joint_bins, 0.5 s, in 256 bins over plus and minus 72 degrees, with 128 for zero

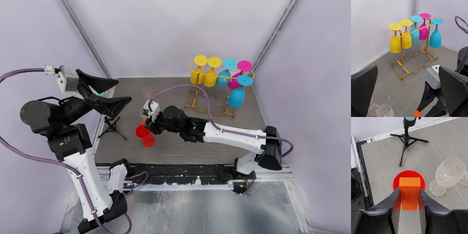R joints 69 90 76 -3 0 0, 180 157 283, 35 89 -29, 93 -36 0, 25. L joints 23 46 76 -2 73 -26, 188 202 510, 61 -78 12, -79 -61 0, 86. Camera -112 13 855, 49 2 -87, 0 -100 -3

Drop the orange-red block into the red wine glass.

128 145 134 144 128 128 0 128 128 128 130 128 127 255
